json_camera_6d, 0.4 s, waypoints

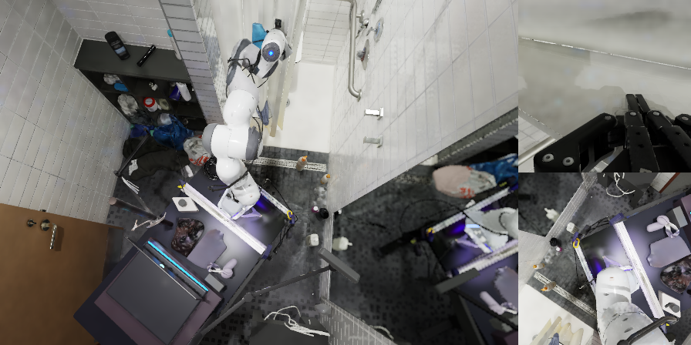R 89 -666 1366, 12 -62 77, 6 -77 -63, 0. Camera 2084, 0 -27 -96
{"arm": {"position": [0.089, -0.666, 1.366], "rotation": [-0.990, -0.127, 0.057, 0.063, -0.774, -0.630], "gripper": 0.000}}

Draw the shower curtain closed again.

{"arm": {"position": [0.159, -0.660, 1.364], "rotation": [-0.991, -0.125, 0.043, 0.070, -0.771, -0.634], "gripper": 0.000}}
